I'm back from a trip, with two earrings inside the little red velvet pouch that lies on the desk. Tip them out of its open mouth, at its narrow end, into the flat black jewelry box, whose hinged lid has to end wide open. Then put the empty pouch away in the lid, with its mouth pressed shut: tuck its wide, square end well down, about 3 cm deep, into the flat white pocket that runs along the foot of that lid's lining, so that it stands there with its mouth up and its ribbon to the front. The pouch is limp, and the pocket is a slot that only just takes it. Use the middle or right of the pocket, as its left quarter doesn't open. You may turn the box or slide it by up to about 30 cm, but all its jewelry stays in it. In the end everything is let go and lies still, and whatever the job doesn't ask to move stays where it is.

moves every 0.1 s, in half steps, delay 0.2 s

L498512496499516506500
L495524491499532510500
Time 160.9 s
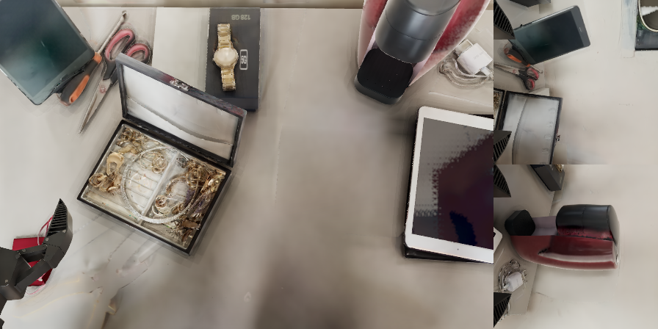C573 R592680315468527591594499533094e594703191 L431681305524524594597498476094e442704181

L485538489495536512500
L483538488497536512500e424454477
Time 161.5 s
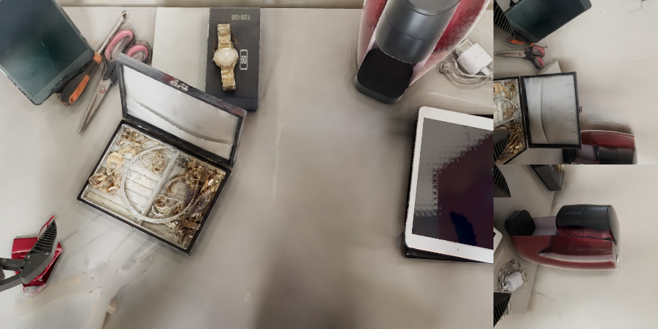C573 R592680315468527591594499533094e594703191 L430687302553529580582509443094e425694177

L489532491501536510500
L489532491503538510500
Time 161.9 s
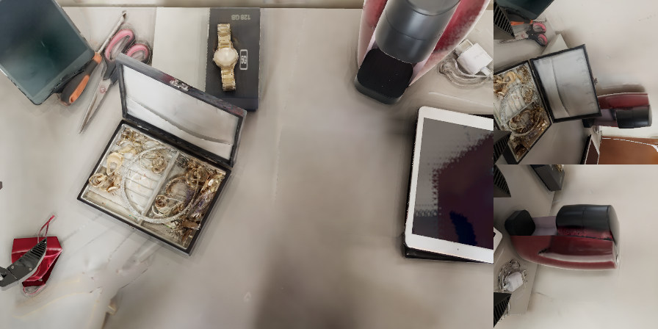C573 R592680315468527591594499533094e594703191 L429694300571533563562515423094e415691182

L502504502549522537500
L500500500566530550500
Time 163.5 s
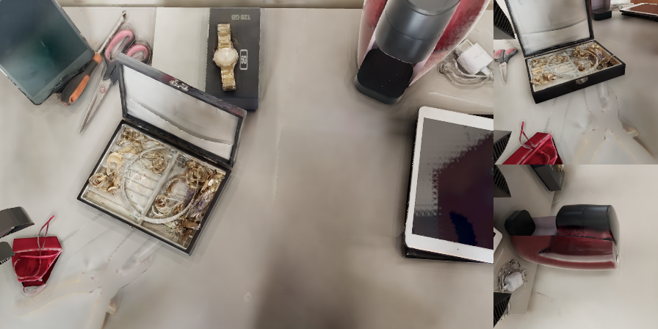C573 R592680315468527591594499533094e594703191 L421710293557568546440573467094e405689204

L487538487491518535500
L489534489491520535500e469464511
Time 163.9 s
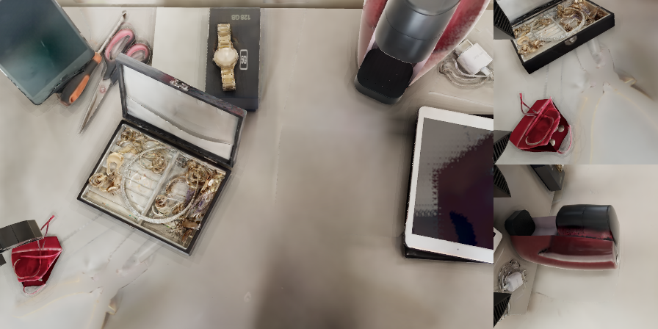C573 R592680315468527591594499533094e594703191 L419719291543583535420553472094e400683206

L493534487487522533500
L495528491485522531500
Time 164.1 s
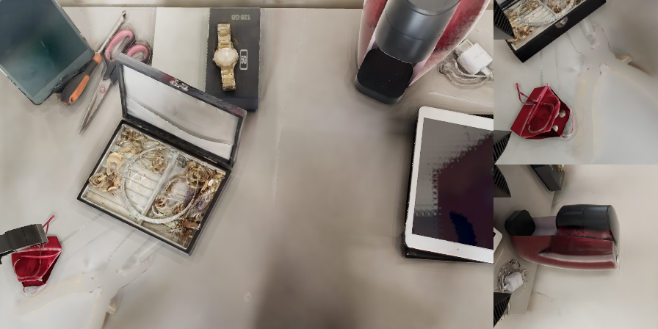C573 R592680315468527591594499533094e594703191 L417722289534590527412541476094e397680208

L497524494486520527500e471452528
L496516498490514519500e476458520
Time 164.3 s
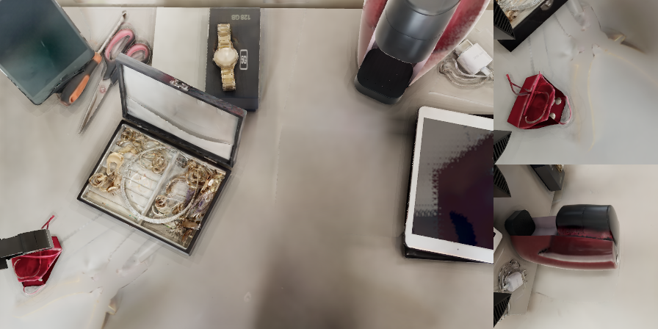C573 R592680315468527591594499533094e594703191 L417725288526594520407530481094e395676211

L496512496492514517500
L498514496491514515500
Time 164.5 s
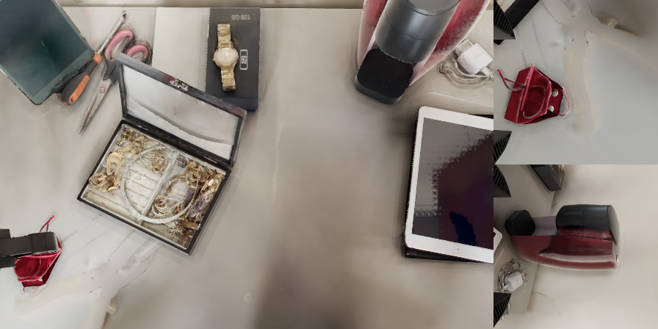C573 R592680315468527591594499533094e594703191 L416727288520597515404522485094e392672213

L498512498491514515500
L496510500493510513500
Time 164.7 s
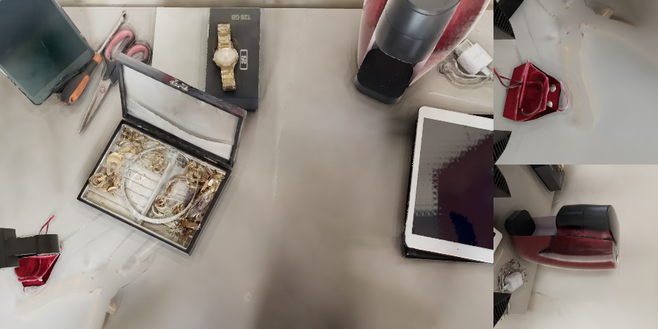C573 R592680315468527591594499533094e594703191 L416728287516598513402518488094e391670215

L496510500490512517500e487460533
L496510500486516521500e488458547
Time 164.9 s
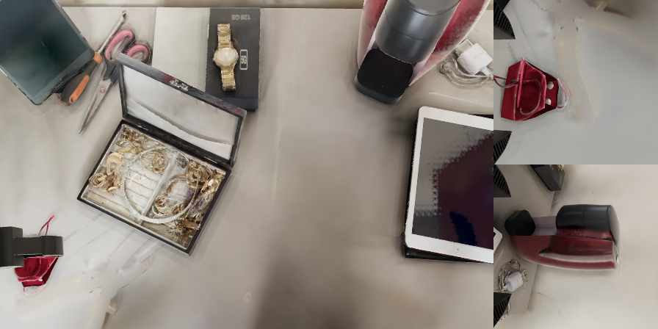C573 R592680315468527591594499533094e594703191 L416729287511599508401512493094e390667218

L496506500486516519500
L500504500493508507500
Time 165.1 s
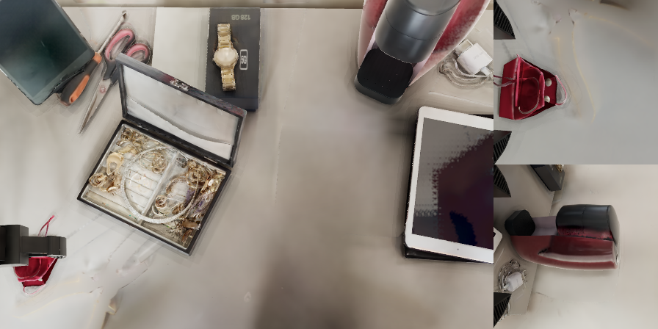C573 R592680315468527591594499533094e594703191 L416731287506600504400506496094e389665221

hold
hold
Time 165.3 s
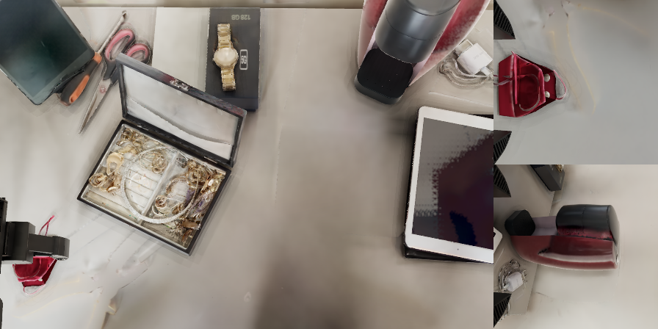C573 R592680315468527591594499533094e594703191 L415731287500600500400500501094e389663225

hold
hold
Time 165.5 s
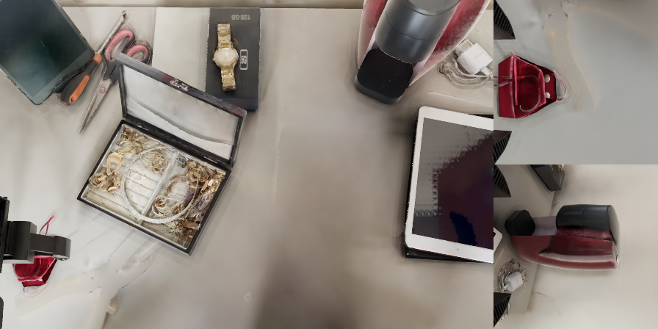C573 R592680315468527591594499533094e594703191 L416731287501600500400501501094e389663225

L498512500
L498522498500496500500
L502524496
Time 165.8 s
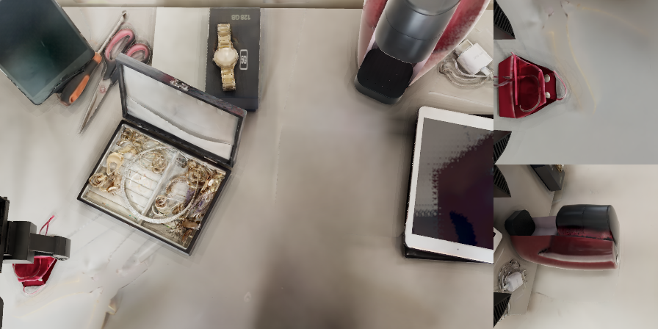C573 R592680315468527591594499533094e594703191 L415732287500600500400500501094e389663225

L502514498
L502510498e496490500
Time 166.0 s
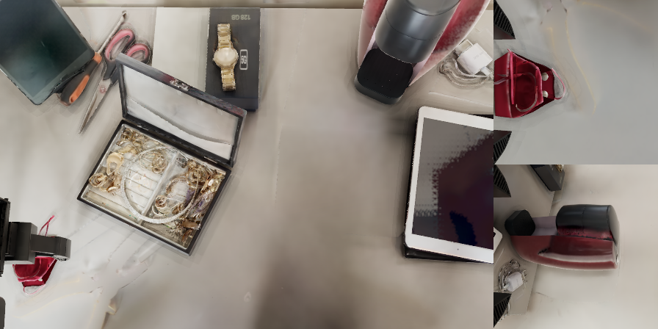C573 R592680315468527591594499533094e594703191 L415734286500600500400500500094e390665225

L500512498e494486497
L498512498
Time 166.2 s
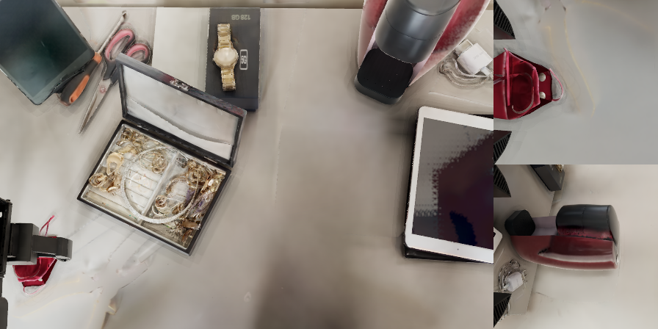C573 R592680315468527591594499533094e594703191 L415735286501600500400501499094e390665225

L500512498500498500500
L502512498
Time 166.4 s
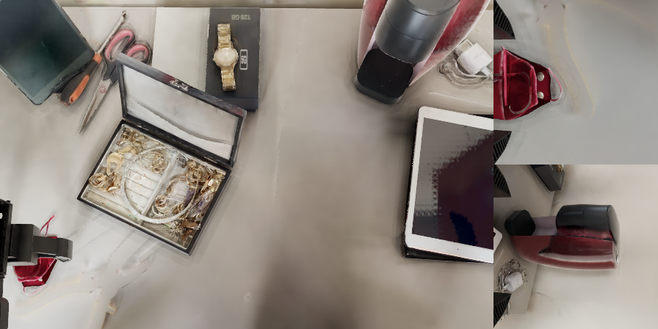C573 R592680315468527591594499533094e594703191 L415736286500600500400500499094e389664224

L502512498
L502508500
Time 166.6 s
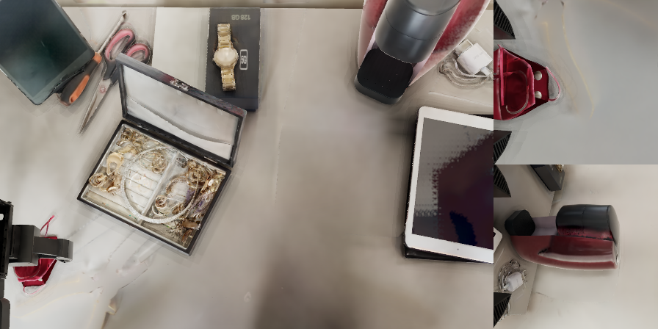C573 R592680315468527591594499533094e594703191 L415738286500600500400500498094e389664224

Le496492500
Le496490500
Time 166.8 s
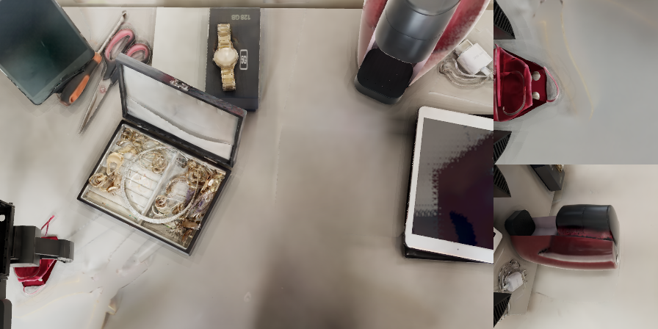C573 R592680315468527591594499533094e594703191 L415738286500600500400500498094e390664224

hold
hold
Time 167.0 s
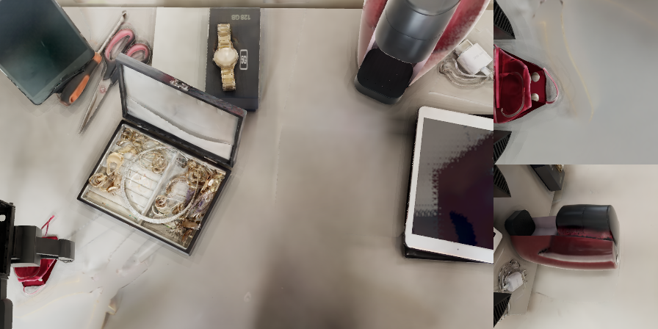C573 R592680315468527591594499533094e594703191 L415739286501600500400501498094e389664224

hold
L502500498500500500494
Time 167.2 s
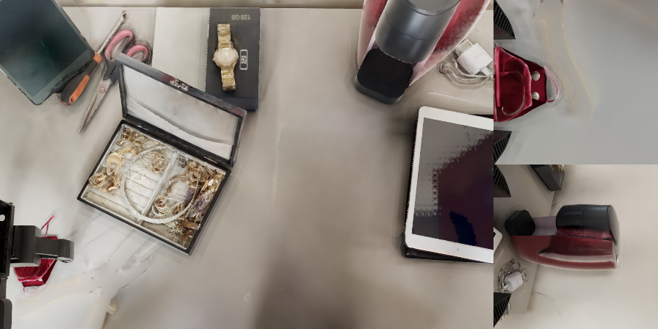C573 R592680315468527591594499533094e594703191 L415739286501600500400501498094e389663224

L502500498500498500494
L500500498500500500488
L500500500500500500488
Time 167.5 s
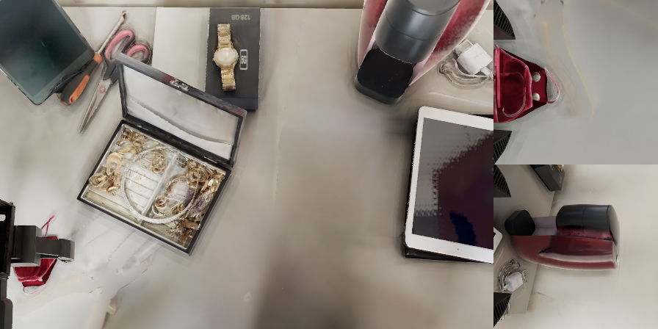C573 R592680315468527591594499533094e594703191 L415739286501600500400501498093e389663224

L500500500500500500488
L500500500500500500488
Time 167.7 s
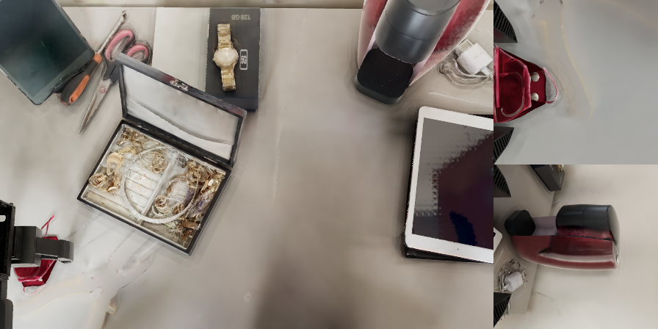C573 R592680315468527591594499533094e594703191 L415739286501600500400501498085e389663224

L502502500500500500488
L502502500500500500494
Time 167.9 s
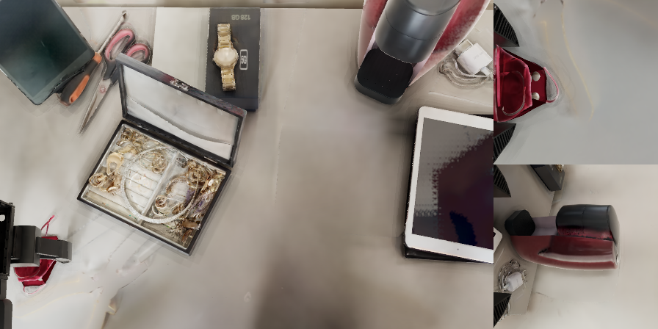C573 R592680315468527591594499533094e594703191 L415738286500600500400500498083e389663224

L502502498500500500494
L500500498500500500494
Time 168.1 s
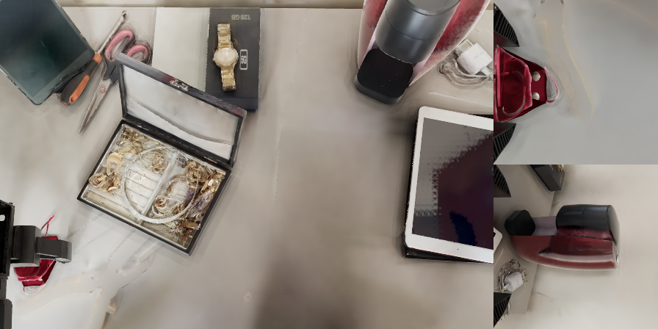C573 R592680315468527591594499533094e594703191 L415738286500600500400500498082e389663224

L500496498500500500504
L500488498
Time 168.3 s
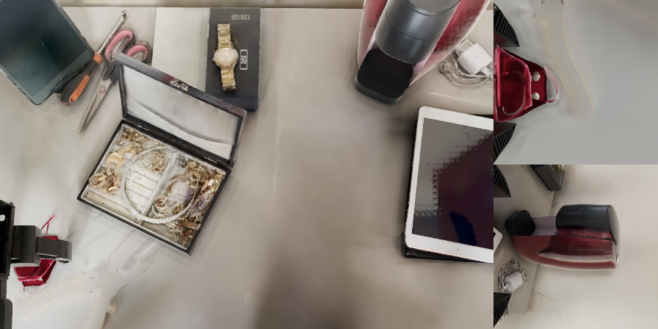C573 R592680315468527591594499533094e594703191 L415738286500600501400500498082e389663224

L500480500
L498458502492500501500
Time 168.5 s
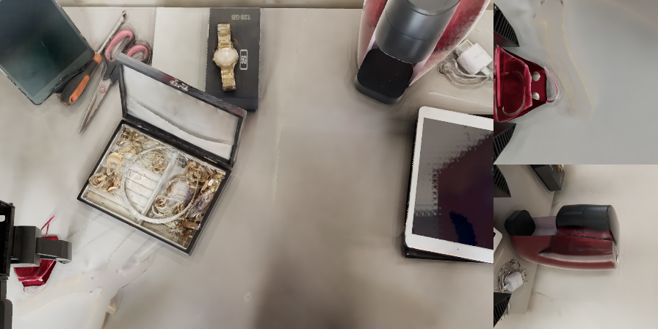C573 R592680315468527591594499533094e594703191 L415738286501600500400501498082e389662224

L500440502486500501500e497468532
L495430506484500501500
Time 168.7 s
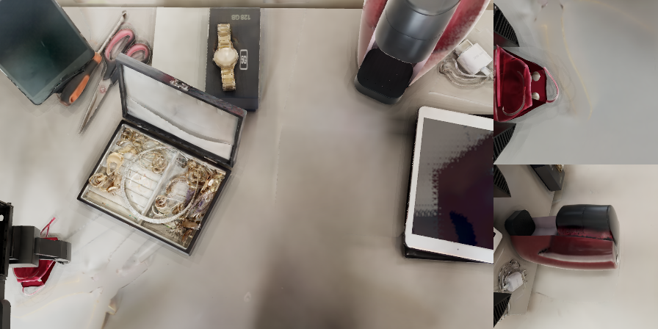C573 R592680315468527591594499533094e594703191 L416734285501600497400501498082e389661226

L494428503482500500500
L495458506490500501500
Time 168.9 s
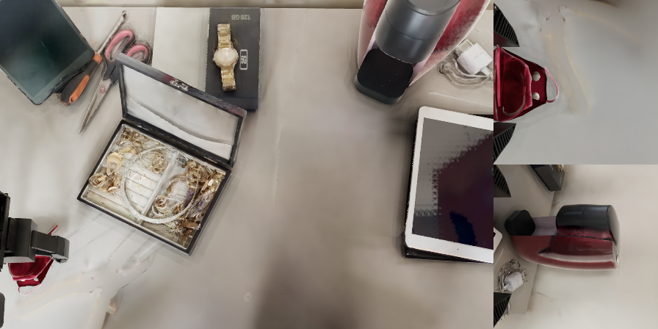C573 R592680315468527591594499533094e594703191 L416729285501600492400501498082e388659228

L497488506
hold
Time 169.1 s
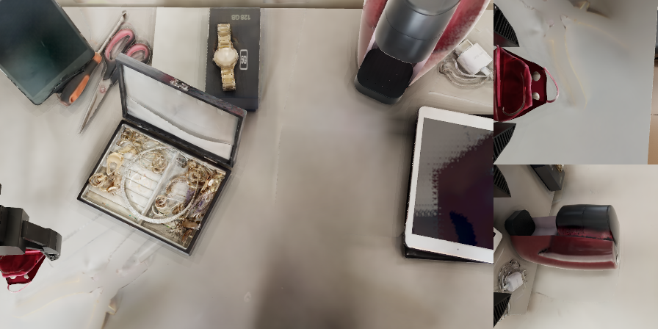C573 R592680315468527591594499533094e594703191 L415722286501599486400501498082e389656231

hold
hold
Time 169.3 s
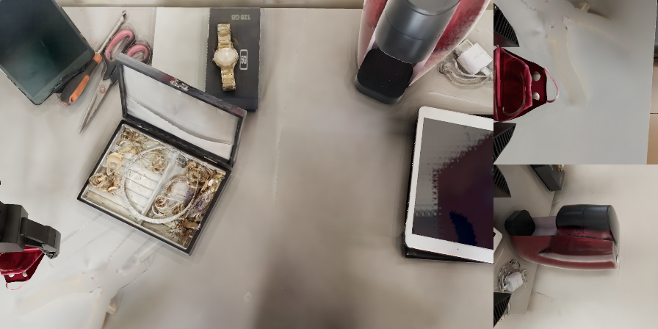C573 R592680315468527591594499533094e594703191 L415722286501599486400500498082e389656232

L520500524
L540500546
L555502555502500498500
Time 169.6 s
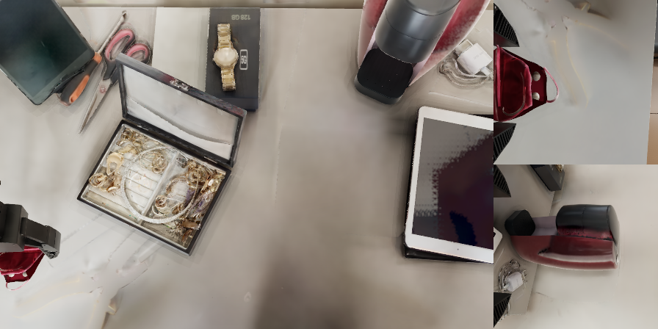C573 R592680315468527591594499533094e594703191 L415722286500599486400500498082e389657233

L535500539e513498535
L533500539e513490537
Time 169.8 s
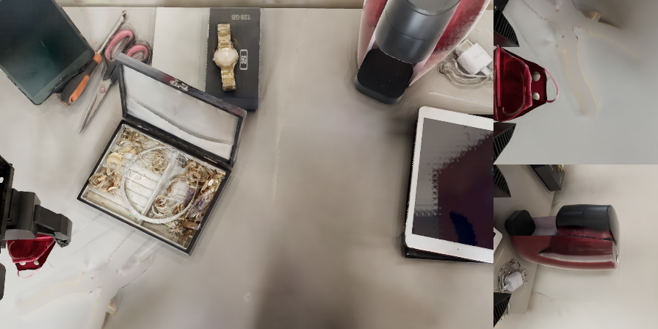C573 R592680315468527591594499533094e594703191 L420722291500599486400500498082e391659237

L536498549502500500500
L551500557504500500500
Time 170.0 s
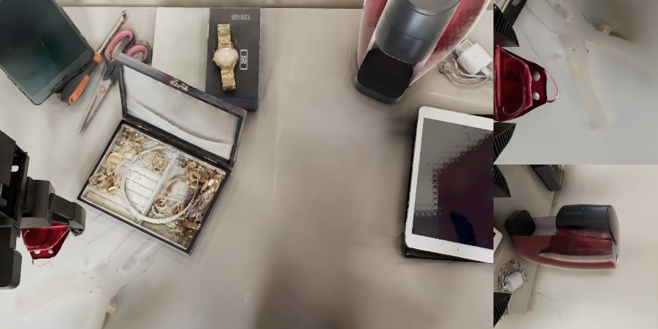C573 R592680315468527591594499533094e594703191 L424723296501599487400500498082e394660242

L533500539
L535500539504500500500e517488534
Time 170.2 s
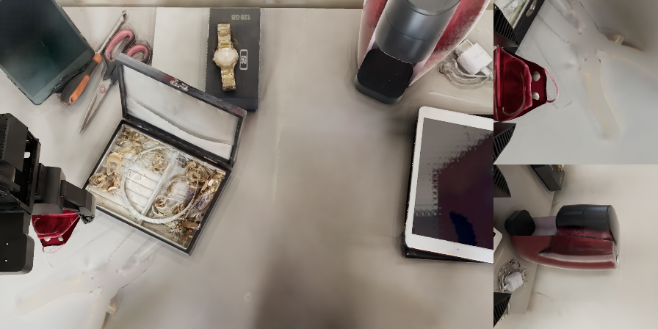C573 R592680315468527591594499533094e594703191 L430723302500599488400500498082e396661247

L538500550506500501500e520484540
L549496559510502501500
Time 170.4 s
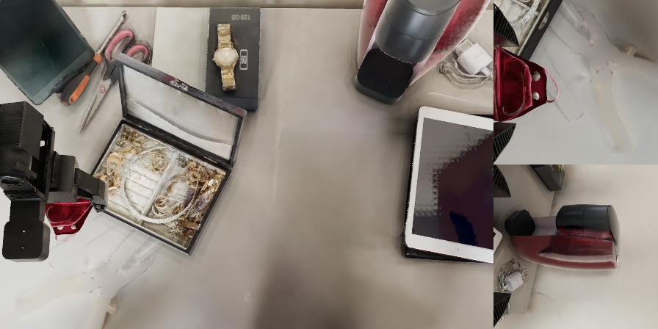C573 R592680315468527591594499533094e594703191 L432723304501599489400500498082e398661250

L531498539506500499500
L533498537512500499500
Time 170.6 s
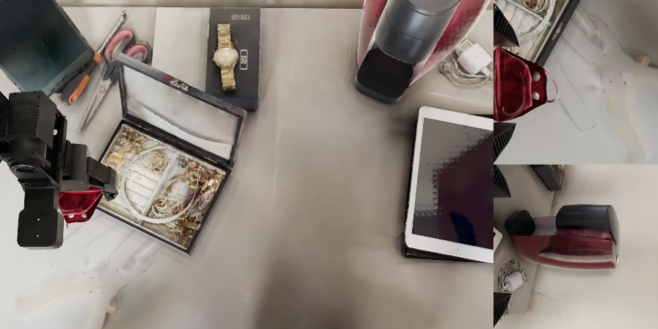C573 R592680315468527591594499533094e594703191 L437723311500600492400499498082e401660254

L539496552520498500500e507488515
L555494555522500498500e510488519
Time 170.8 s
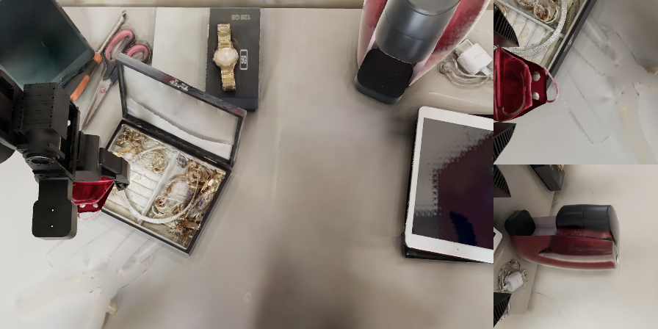C573 R592680315468527591594499533094e594703191 L439723315499600496400499497082e402660257

L540492550526502500500
L537494539526504500500
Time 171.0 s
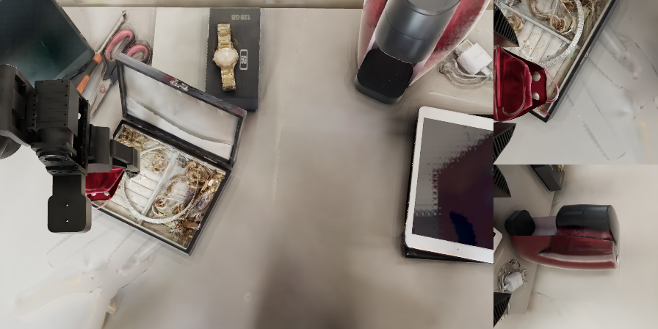C573 R592680315468527591594499533094e594703191 L444723319500600502400500497082e403659258

L532494529522504500500
L522496520514502499500
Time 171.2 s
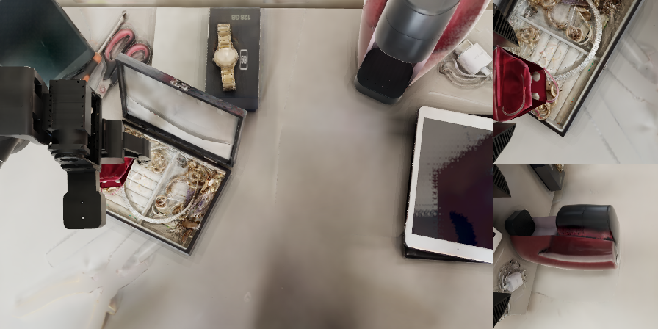C573 R592680315468527591594499533094e594703191 L447723324499599512400500498082e404659258

L519494516522504498500
L516492518532506499500
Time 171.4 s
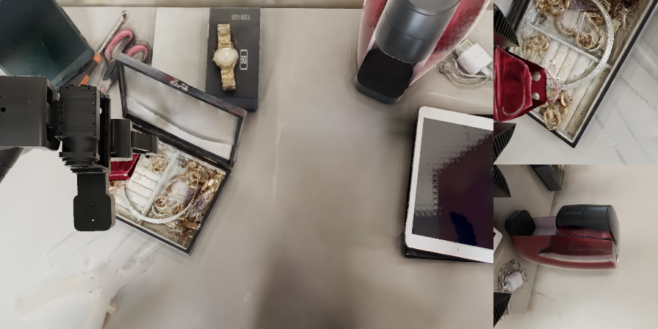C573 R592680315468527591594499533094e594703191 L450722327499598519400499499082e403661257

L512492505522506498500
L510492501524506498500
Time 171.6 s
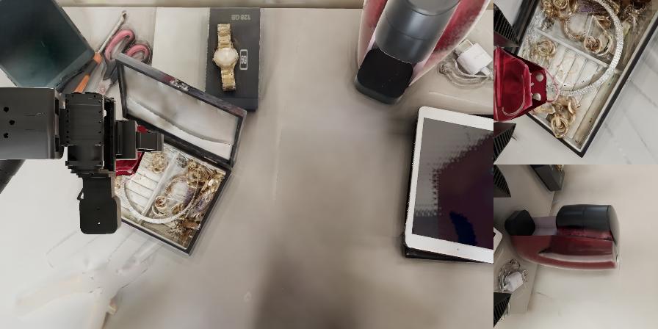C573 R592680315468527591594499533094e594703191 L452722329500596528400500500082e402661256

L505490507536508499500
L510490501538510497500
